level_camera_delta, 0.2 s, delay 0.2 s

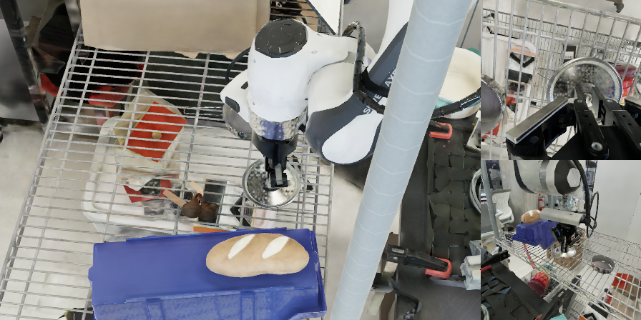R 57 1073 667, 1 100 -1, 9 -1 -100, 16. Camera 1130, 0 84 55, 100 0 0

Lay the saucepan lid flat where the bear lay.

R513534488501501500484
